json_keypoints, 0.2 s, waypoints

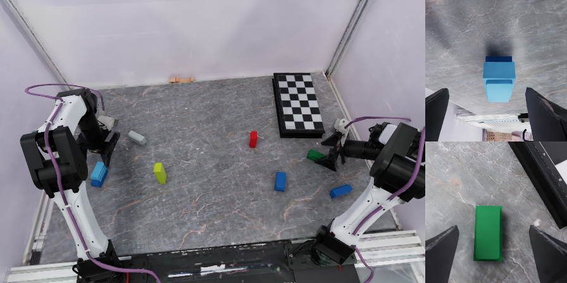R 323 -395 43, 50 72 -48, 83 -55 3, 78. L 354 385 54, -16 6 -99, -28 -96 -1, 78. Camera -100 9 843, 53 -3 -85, -9 -100 -2
{"right": {"points": [263.4, -481.9, 99.7, 282.7, -368.0, 41.1, 363.9, -421.9, 44.0]}, "left": {"points": [373.0, 378.0, 171.8, 339.6, 337.9, 53.1, 367.6, 432.0, 54.0]}}

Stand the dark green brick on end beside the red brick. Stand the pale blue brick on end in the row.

{"right": {"points": [260.2, -478.9, 80.3, 276.9, -365.9, 19.0, 358.6, -420.4, 19.5]}, "left": {"points": [366.7, 372.4, 150.1, 327.6, 332.6, 33.0, 354.8, 426.9, 33.1]}}
